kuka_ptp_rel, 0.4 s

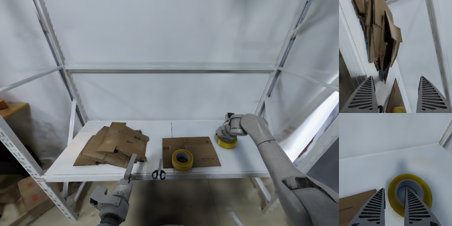R joints -23 -19 -7 -82 49 -60 -37, 726 -330 73, 65 -16 -74, -23 -97 0, 53. L joints 94 3 5 -118 -74 -4 -4, 465 198 99, 98 -4 -19, 17 -27 95, 119. Base. Camera 42 25 673, 84 -1 -54, -1 -100 1

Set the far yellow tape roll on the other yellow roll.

R: PTP_REL {A1 5.90, A2 -0.82, A3 -4.80, A4 9.99, A5 0.87, A6 3.18, A7 1.85}
R: GRIP(53.7)
